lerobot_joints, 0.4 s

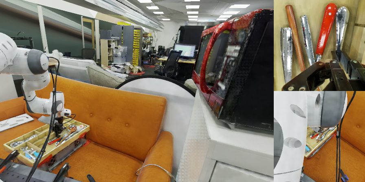R joints 23 72 2 -86 8 152 22, 554 262 129, -12 4 -99, 12 99 2, 12. Camera -134 -465 838, 92 19 -35, 22 -97 6
{"j1.pos": 22.8, "j2.pos": 71.6, "j3.pos": 1.8, "j4.pos": -85.9, "j5.pos": 8.1, "j6.pos": 152.3, "j7.pos": 21.7, "grip.pos": 14}

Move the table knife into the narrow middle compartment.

{"j1.pos": 22.2, "j2.pos": 66.2, "j3.pos": 3.5, "j4.pos": -93.1, "j5.pos": 7.7, "j6.pos": 150.4, "j7.pos": 19.8, "grip.pos": 0}
